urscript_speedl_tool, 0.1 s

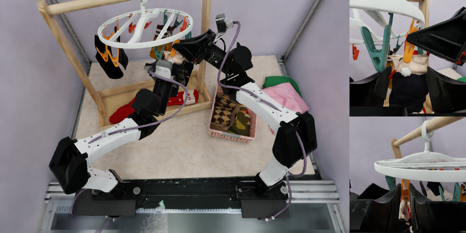R -9 489 537, -83 -43 37, 24 33 91, 18. L -30 547 520, 26 -36 89, 96 2 -28, 70. Camera 955, -4 88 48, 100 4 0

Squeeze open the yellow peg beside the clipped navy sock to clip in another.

speedl(in_tool([0.000, 0.000, 0.000, 0.00, 0.00, 0.00]), a=5) # right
rq_move(255) # right
speedl(in_tool([-0.006, 0.000, -0.001, 0.00, 0.00, 0.00]), a=5) # left
rq_move(78) # left
